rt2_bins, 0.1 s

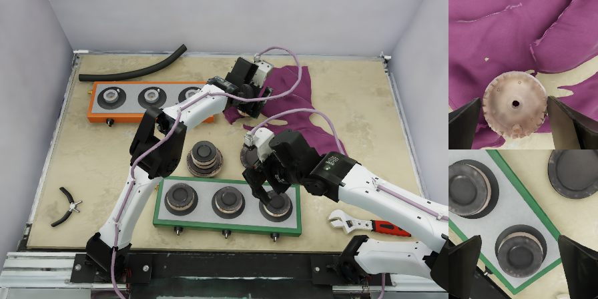R 197 -84 140, 41 47 -78, 75 -67 0, 87. L 502 -58 50, 54 -42 -73, -60 -80 1, 72. Camera -175 32 962, 49 -1 -87, 1 -100 1

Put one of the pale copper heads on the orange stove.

0 128 128 128 128 128 128 1 126 129 121 130 132 128 93
